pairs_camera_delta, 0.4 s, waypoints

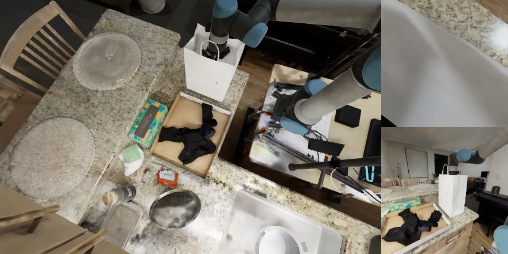R 114 -322 843, 0 26 96, 99 -11 3, 11. Camera 827, 0 -27 -96

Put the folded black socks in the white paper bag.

position x=+0 y=+3 z=+12 rotation rx=-0.2 ry=+0.2 rz=-0.2 grip=-11
